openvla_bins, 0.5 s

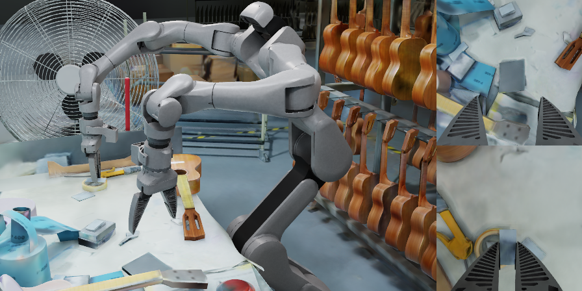R -469 121 1991, 0 94 35, -4 35 -94, 31. L -174 204 1382, -11 88 46, 76 -22 61, 118. Base. Camera 853, 0 -94 -34

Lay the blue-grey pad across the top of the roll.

117 124 138 128 135 131 64 128 128 128 128 128 128 252 128 128 128
